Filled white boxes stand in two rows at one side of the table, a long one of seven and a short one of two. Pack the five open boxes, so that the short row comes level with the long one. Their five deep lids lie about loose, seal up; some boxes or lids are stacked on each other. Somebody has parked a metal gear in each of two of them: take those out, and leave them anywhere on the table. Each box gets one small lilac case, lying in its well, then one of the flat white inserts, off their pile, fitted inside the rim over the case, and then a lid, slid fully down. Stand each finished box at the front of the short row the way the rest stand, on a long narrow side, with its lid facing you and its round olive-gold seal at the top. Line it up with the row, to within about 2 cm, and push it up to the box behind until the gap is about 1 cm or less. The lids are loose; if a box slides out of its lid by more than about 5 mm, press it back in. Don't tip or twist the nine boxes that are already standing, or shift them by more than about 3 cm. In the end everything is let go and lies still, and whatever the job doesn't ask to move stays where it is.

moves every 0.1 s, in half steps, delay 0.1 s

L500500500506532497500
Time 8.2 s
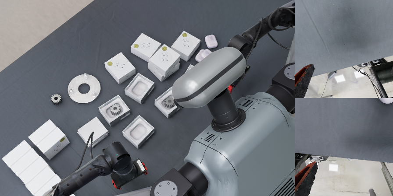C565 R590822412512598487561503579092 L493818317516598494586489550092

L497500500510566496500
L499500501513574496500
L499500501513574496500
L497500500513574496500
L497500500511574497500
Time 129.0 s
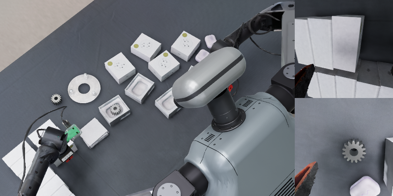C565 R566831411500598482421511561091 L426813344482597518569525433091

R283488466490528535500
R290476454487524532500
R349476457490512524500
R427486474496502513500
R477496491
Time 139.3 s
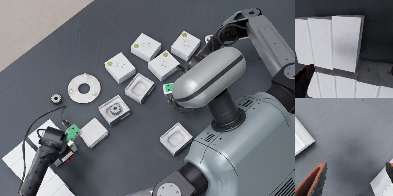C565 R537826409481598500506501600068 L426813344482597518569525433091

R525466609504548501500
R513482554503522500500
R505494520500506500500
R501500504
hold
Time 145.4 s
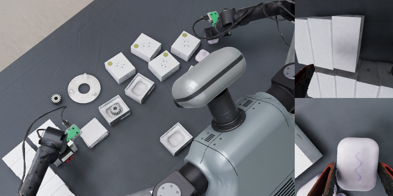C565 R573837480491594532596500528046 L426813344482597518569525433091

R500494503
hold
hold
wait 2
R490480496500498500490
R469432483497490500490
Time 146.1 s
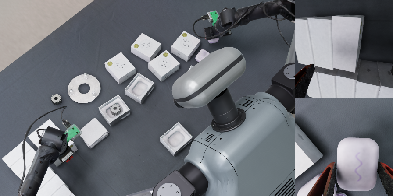C565 R573835480491594532596499528046 L426813344482597518569525433091

R447374468496480501490
R440336461499474501490
R452340463503474500490
R469382477504480501490
R483440494504492501490
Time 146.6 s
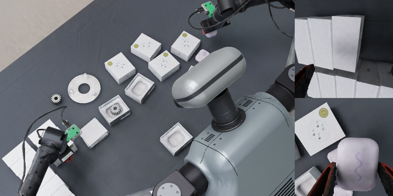C565 R565806470489596526589498545046 L426813344482597518569525433091

R491478503
R497496500
R496500499
R496500499
hold
hold
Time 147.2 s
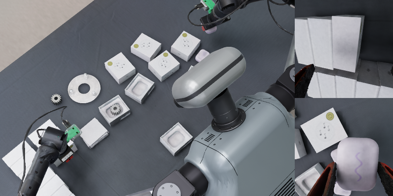C565 R564803470489595527589498546046 L426813344482597518569525433091

hold
hold
R492506491500492500490
R468526461500472494490
R436552417499444487490
R408580366496416482490
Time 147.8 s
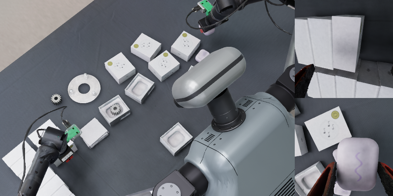C565 R559806465487596527580494560046 L426813344482597518569525433091

R393596316493396482490
R394602271490384484490
R404596233485378490490
R423578212482376498490
R444554208480382505490
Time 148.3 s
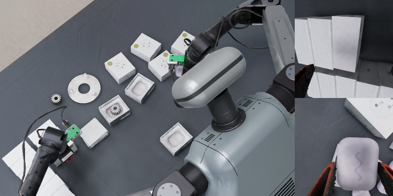C565 R536826416481598507495492600046 L426813344482597518569525433091

R468530224479396512490
R485508255479412515490
R498496306480434514490
R503492374487460510490
R504496441493484504490
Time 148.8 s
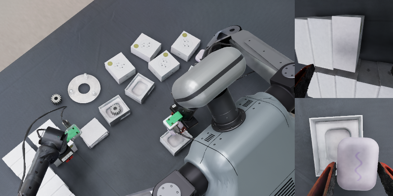C565 R531828367475595479435499576046 L426813344482597518569525433091

R502500479496494501490
R502502493
R501502496
hold
hold
hold
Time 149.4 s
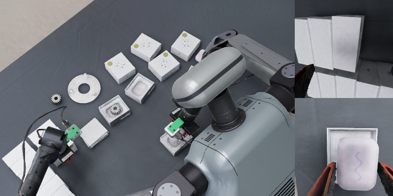C565 R531828365475594478433500574046 L426813344482597518569525433092

hold
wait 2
R501510501
R501530501501498499490
R504536501503498497490
R506524500
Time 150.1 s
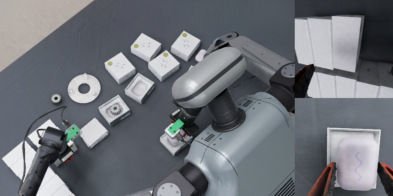C565 R531832364475594477431499572046 L426813344482597518569525433092

R506510500
hold
hold
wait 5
R499504501
R500510503
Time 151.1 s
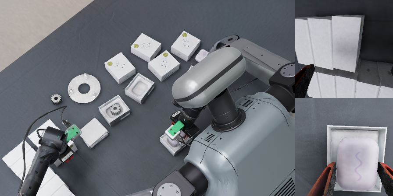C565 R532833364476594478431499573046 L426813344482597518569525433092

R501512501
R503514500
R503516500
R501516499
R501516499
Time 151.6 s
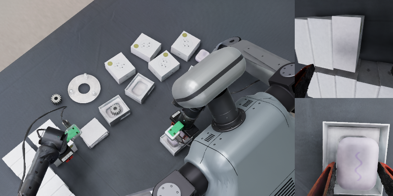C565 R532837365476595479431499573046 L426813344482597518569525433092

R500516497
R500518497
R501516496
R501510496497502500514
R501504496497502500507
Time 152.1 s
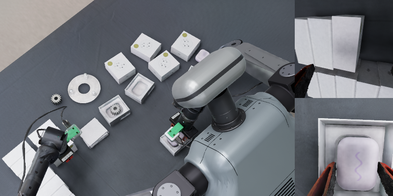C565 R532840365476595478432499573047 L426813344482597518569525433092

R501500499500500500505
R500500500
hold
hold
R500488500
R500476500
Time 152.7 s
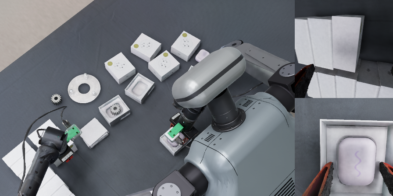C565 R532840365476594478432500573053 L426813344482597518569525433092

R500468500
R496464501
R496462501
R496462501
R496462501
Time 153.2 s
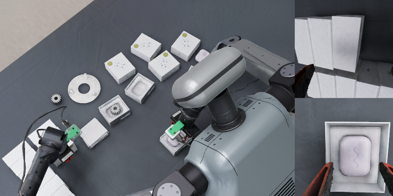C565 R533833365476595478433500574053 L426813344482597518569525433092

R494464503
R494464503
R496470501
R497472500500498503539
R497474500500498503539
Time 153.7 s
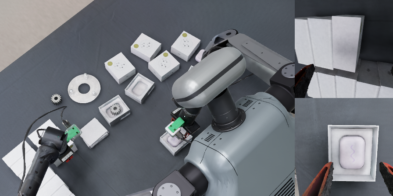C565 R532827366476595478433500574066 L426813344482597518569525433092

R497482500501498501526
R497490500501500501508
R499494499
R499494499
R499496499
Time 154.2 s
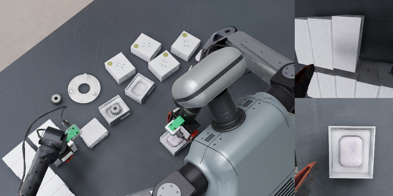C565 R532825366476595479433500574091 L426813344482597518569525433092

R500496497
hold
hold
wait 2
R500488500
R500476500
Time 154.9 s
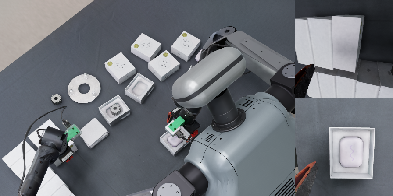C565 R532824365476595478433500574091 L426813344482597518569525433092

R499480501
R497490503
hold
hold
hold
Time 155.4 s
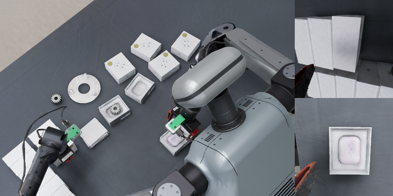C565 R532822366475595479433499574091 L426813344482597518569525433092

hold
R496502504
R481508518500508497500
R463518539502520493500
R443526567504532493500
R430532591504540493500
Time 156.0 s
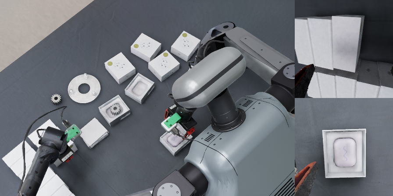C565 R526824370476595481440501580091 L426813344482597518569525433092

R422534615506548492500
R419532640506556492500
R419528660506560494500
R423522681506564497500
R432514694506566500500
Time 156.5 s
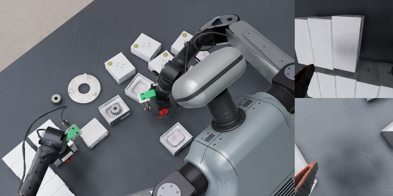C565 R507831402476597494483501598091 L426813344482597518569525433092

R447504703504566501500
R461496706504564504500
R475488703506560506500
R488482691506556509500
R499478668506550509500
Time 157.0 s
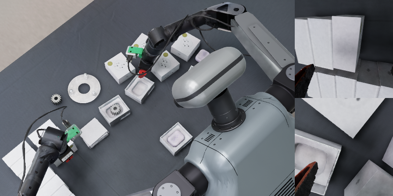C565 R497831448473596510534500594091 L426813344482597518569525433092

R508478640504540507500
R510480608503530506500
R508486568501520504500
R505494531501510501500
R504500510
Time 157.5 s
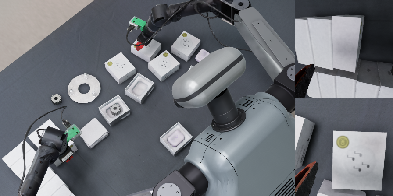C565 R498827469472594518554500584091 L426813344482597518569525433092

R503502506
R503502506
R503502506
R503502506
R503502503
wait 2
L511508511502502493500
L539532540503508477500
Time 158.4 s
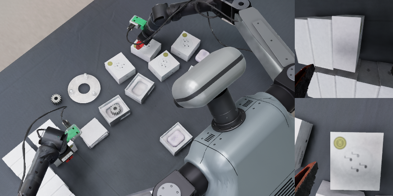C565 R498827470472594518554500584091 L426813345484597518570524432092

L573556577508512459500
L602570605511512445500
L606562614515508444500
L591548604515504452500
L559530569510502470500
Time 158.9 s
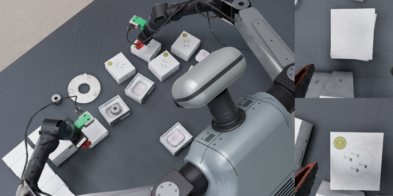C565 R498827470472594518554500584091 L447827367526592528570502429092

L526514530504500487500
L507504507
hold
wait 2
L500522500
L500558500
